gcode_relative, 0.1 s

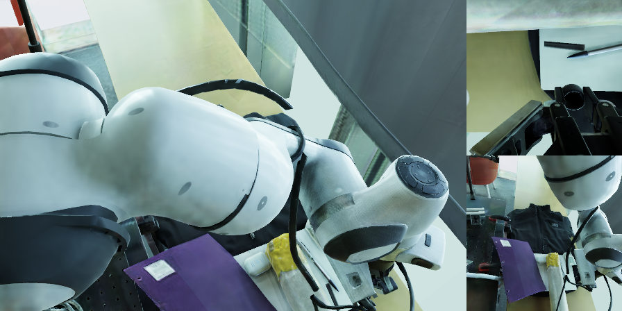R 715 -158 111, 1 -5 -100, 0 100 -5, 26. Camera 388 -301 862, 22 55 -81, 93 -37 0

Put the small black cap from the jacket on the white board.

G91 G1 X-0.1 Y-0.6 Z-7.2 A0.0 B0.0 C0.0 S0.0
